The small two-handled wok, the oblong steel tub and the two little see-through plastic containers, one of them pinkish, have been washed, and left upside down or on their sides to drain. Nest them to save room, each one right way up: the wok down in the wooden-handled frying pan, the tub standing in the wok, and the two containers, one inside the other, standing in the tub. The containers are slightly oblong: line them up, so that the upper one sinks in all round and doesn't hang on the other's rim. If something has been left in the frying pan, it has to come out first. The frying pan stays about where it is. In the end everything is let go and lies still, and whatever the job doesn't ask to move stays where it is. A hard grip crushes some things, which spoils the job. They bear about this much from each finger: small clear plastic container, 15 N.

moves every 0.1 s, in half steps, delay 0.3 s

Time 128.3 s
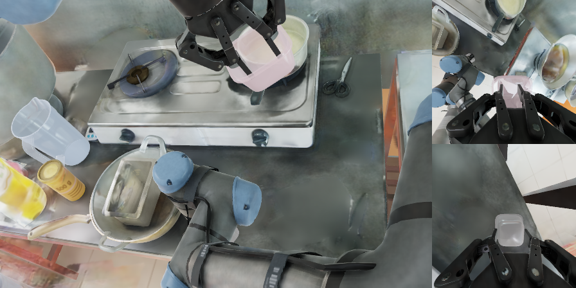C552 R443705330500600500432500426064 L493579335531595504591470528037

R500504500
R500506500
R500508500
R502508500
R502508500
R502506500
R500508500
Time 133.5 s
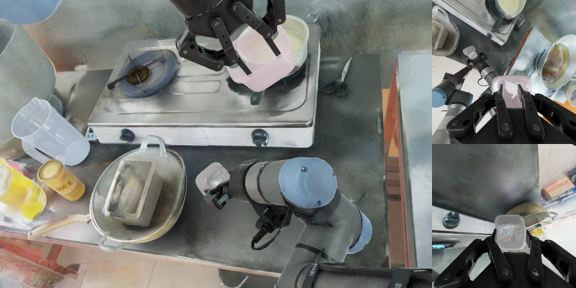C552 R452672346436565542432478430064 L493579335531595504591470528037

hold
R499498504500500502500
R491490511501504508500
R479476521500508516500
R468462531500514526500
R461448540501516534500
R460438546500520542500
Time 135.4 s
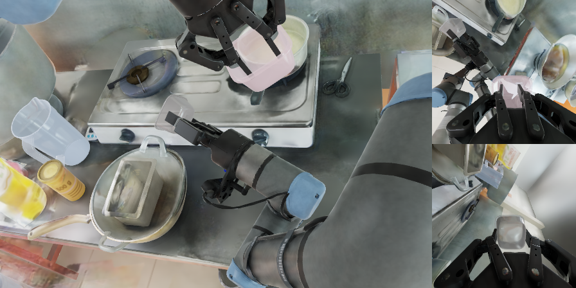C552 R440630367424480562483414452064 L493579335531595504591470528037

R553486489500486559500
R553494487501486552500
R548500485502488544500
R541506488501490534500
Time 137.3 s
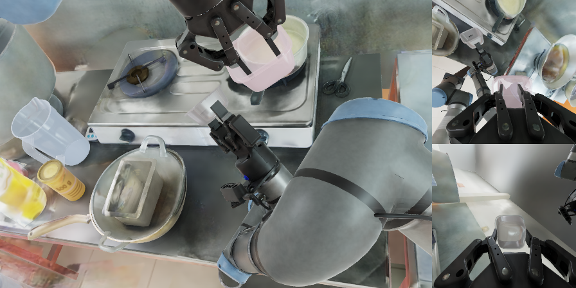C552 R459624363450431553554428457064 L493579335530595503591470528037

L366618642419460497500
L347614632416456489500
L345598608423458482500
L366574581437466482500
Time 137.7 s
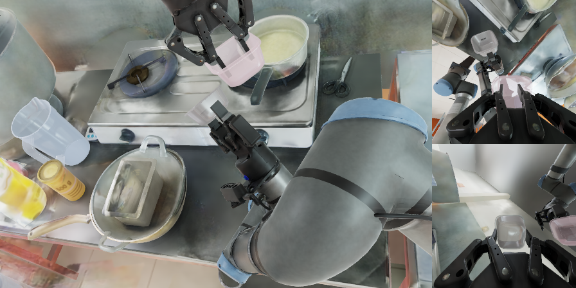C552 R459624363450431553554428457064 L479593353529593477586486549037

L410546549460478487500
L461520522483490494500
L491504505
hold
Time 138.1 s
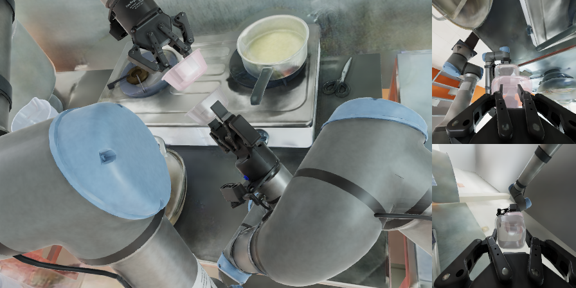C552 R459624363450431553554428457064 L455609370545573449572505570037

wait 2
L514516486
L542550456502502502500
L553564442
L535542459
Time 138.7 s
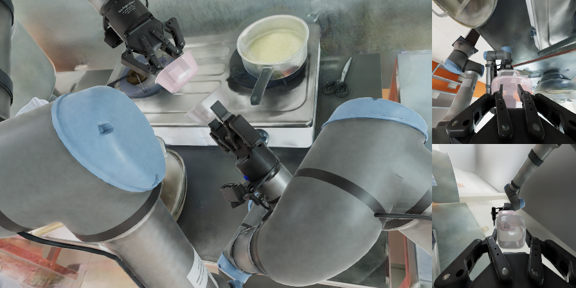C552 R459624363450431553554428457064 L450612373549568446569509572037

L511512488
hold
hold
hold
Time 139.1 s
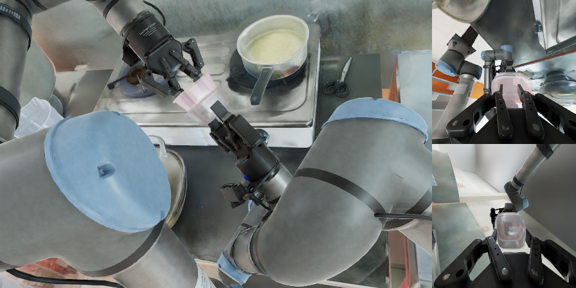C552 R459624363450431553554428457064 L457620365548569446569508572037

hold
L502502500
L502502498
L502504498
L501504496
L503504495498500502500
L503504495
L502504498
L500504498
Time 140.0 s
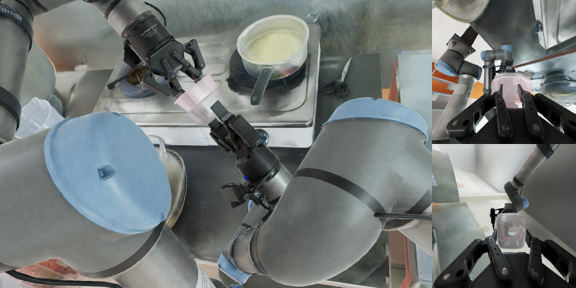C552 R459624363450431553554428457064 L458621365548569446569509572037

L501504496
L503504495
L503504495
L502504498
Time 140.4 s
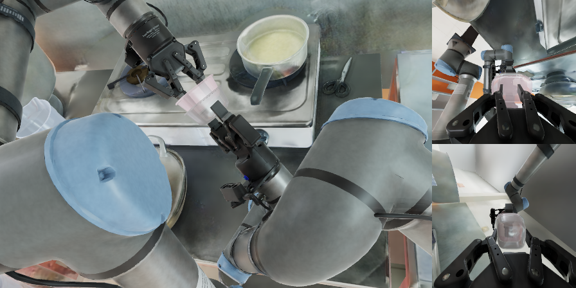C552 R459624363450431553554428457064 L458622364547569445569510572037

hold
hold
hold
hold
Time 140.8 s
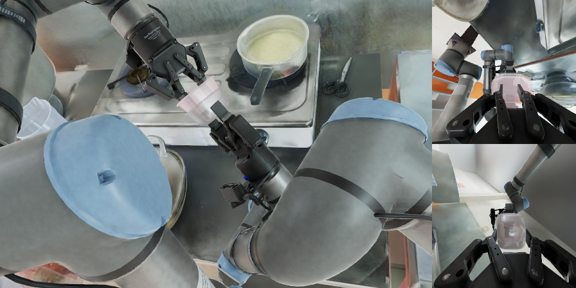C552 R459624363450431553554428457064 L458622364547569445569510572037

L502502498
L501502496
L502502498
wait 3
R500498500500500500505
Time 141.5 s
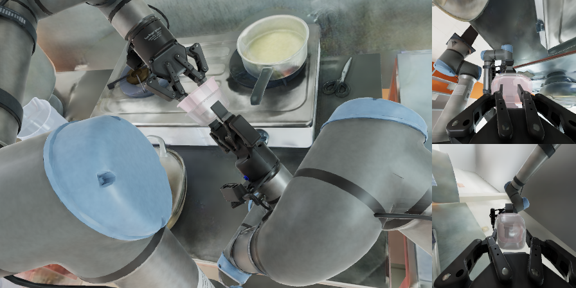C552 R459624363450431553554428457064 L459622364547569445569509572036

R500498500500500500505
hold
hold
hold
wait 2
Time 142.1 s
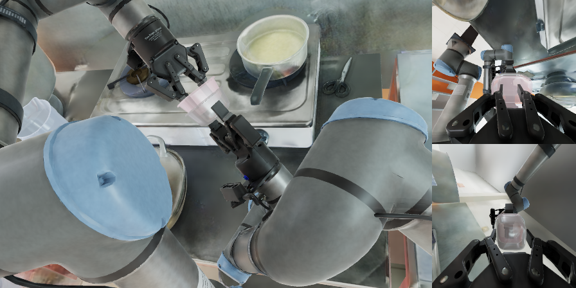C552 R459624363450431553554428457069 L459622364547569445569510571036

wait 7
L489484512
L470456534
L462446544
L474466528
L493490507
hold
hold
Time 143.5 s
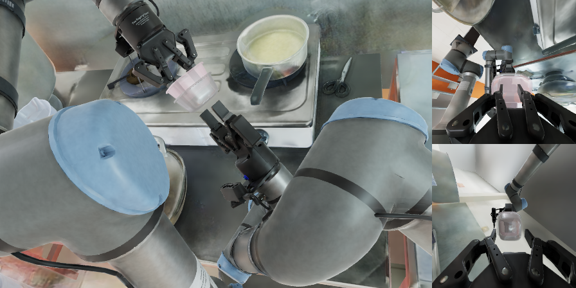C552 R459624363450431553554428457069 L455616368547569445569510572036

hold
R534500524497506494500
R599498563494520483500
R628496577493524477500
R583496549496516484500
R524500515499504496500
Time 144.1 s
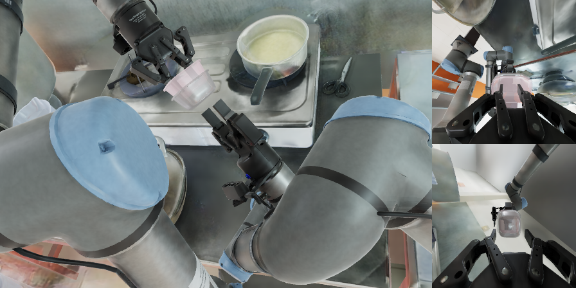C552 R463624366450433555551426456069 L454615369547569445569510572036

hold
hold
hold
hold
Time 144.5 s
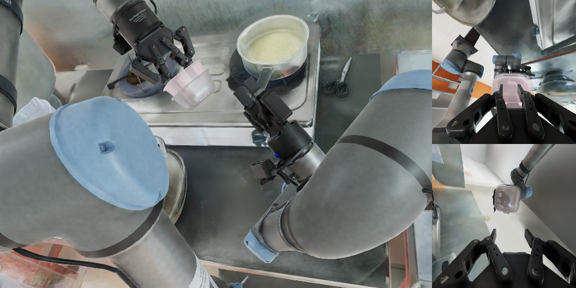C552 R476623374450439561541421454069 L454615369547569445569510572036

hold
L494506501
L476518501505498505500
L452536503510494511500
L428554502517488518500
L409570502519484524500
L393580499522480529500
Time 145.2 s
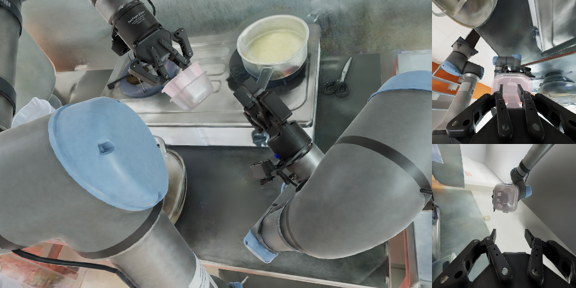C552 R476623374450439561541421454069 L451617370546571447569509572036

L382588494522478531500
L375590485523476535500
L372590479523472537500
L375584473521470537500
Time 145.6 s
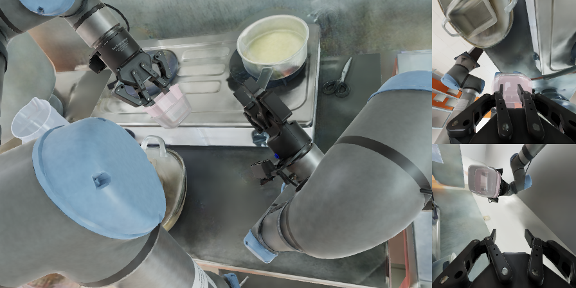C552 R476623374450439561541421454069 L434630370538584461559510580036

L381578468521470535500
L392570462519472536500
L406560460517474532500
L424548464512476527500
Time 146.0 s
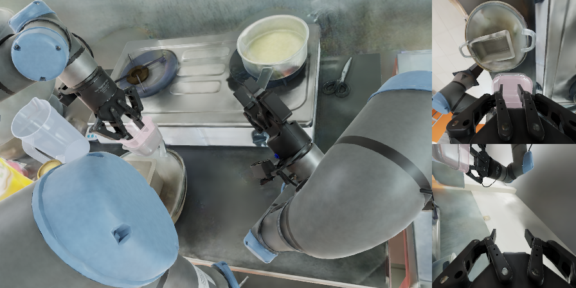C552 R476623374450439561541421454069 L411646366522595480542509590036

L443534469509482519500
L465522481506488511500
L484510490503496506500
L497504496
